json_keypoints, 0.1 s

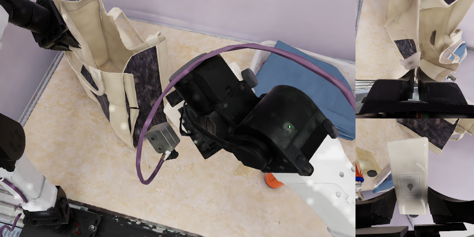R 270 -18 356, 56 28 -78, 47 67 57, 76. L 388 351 267, 50 -19 -84, 48 -75 45, 6. Camera -11 -4 801, 44 9 -89, 24 -97 2
{"right": {"points": [203.0, -51.6, 450.4, 246.9, -50.3, 328.7, 292.5, 14.0, 384.0]}, "left": {"points": [327.3, 373.9, 367.9, 393.8, 341.5, 272.6, 381.5, 361.1, 260.9]}}

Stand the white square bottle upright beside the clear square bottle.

{"right": {"points": [212.3, -28.0, 374.7, 266.8, -60.1, 268.9, 300.6, -19.6, 289.2]}, "left": {"points": [386.7, 407.4, 373.1, 466.2, 384.1, 285.8, 458.3, 400.1, 276.7]}}
